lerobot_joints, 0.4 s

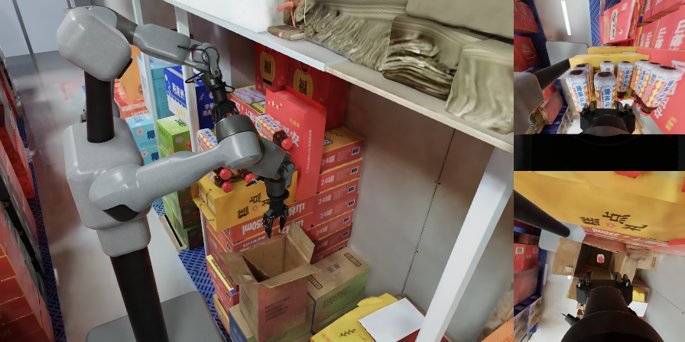R joints 59 64 -116 92 50 -20 -50, 492 -160 477, 0 0 -100, 96 29 0, 62. L joints 78 64 -51 -103 90 -16 -55, 437 101 771, 10 -40 -91, 99 9 8, 56. Camera -7 -1054 1428, 36 75 -55, 90 -43 0
{"right_j1.pos": 58.7, "right_j2.pos": 64.2, "right_j3.pos": -116.5, "right_j4.pos": 92.0, "right_j5.pos": 49.7, "right_j6.pos": -20.4, "right_j7.pos": -49.8, "right_grip.pos": 69, "left_j1.pos": 78.1, "left_j2.pos": 63.6, "left_j3.pos": -51.4, "left_j4.pos": -103.4, "left_j5.pos": 90.0, "left_j6.pos": -16.0, "left_j7.pos": -55.2, "left_grip.pos": 63}

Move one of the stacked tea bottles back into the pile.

{"right_j1.pos": 58.7, "right_j2.pos": 64.2, "right_j3.pos": -116.5, "right_j4.pos": 92.0, "right_j5.pos": 49.7, "right_j6.pos": -20.4, "right_j7.pos": -49.8, "right_grip.pos": 69, "left_j1.pos": 81.4, "left_j2.pos": 63.6, "left_j3.pos": -51.1, "left_j4.pos": -103.3, "left_j5.pos": 90.8, "left_j6.pos": -14.4, "left_j7.pos": -52.6, "left_grip.pos": 43}
